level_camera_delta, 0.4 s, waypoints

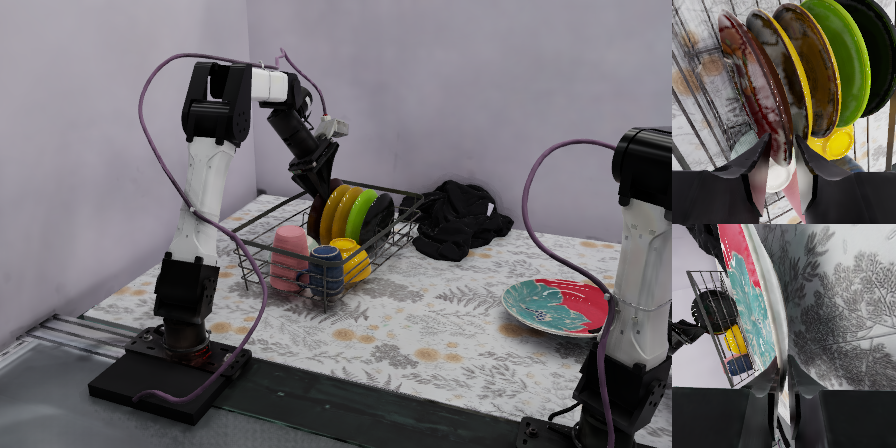R 425 540 851, -20 47 86, 13 88 -46, 6. L -26 439 1230, 55 82 11, 67 -36 -65, 22. Camera 579, 0 38 92, 100 0 0

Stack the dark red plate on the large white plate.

R499496501498500500520 L501497500500500500478
